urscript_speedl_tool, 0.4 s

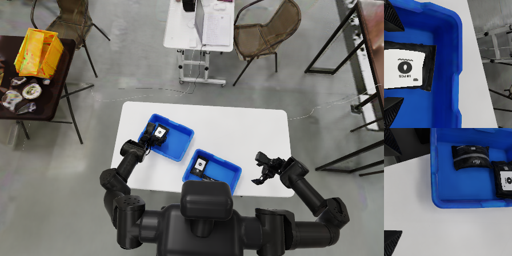R 376 1372 261, -41 91 1, 41 18 90, 104. L -208 1444 543, 27 75 60, 91 0 -42, 95. Camera 1507, 1 93 37, 100 -1 0

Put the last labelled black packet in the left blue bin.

speedl(in_tool([0.000, 0.000, 0.000, 0.00, 0.00, 0.00]), a=5) # right
rq_move(0) # right
speedl(in_tool([0.011, 0.008, -0.030, 0.00, 0.00, 0.00]), a=5) # left
rq_move(25) # left
